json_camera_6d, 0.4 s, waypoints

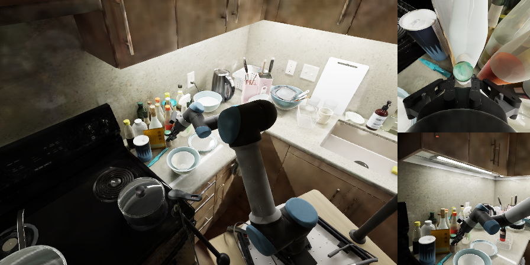R -181 29 1272, -62 57 54, 7 -65 76, 35. Camera 920, 0 -76 -65
{"arm": {"position": [-0.181, 0.029, 1.272], "rotation": [-0.785, -0.508, -0.355, 0.073, -0.646, 0.760], "gripper": 0.035}}

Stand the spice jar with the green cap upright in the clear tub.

{"arm": {"position": [-0.171, -0.002, 1.246], "rotation": [-0.784, -0.508, -0.357, 0.072, -0.645, 0.760], "gripper": 0.000}}
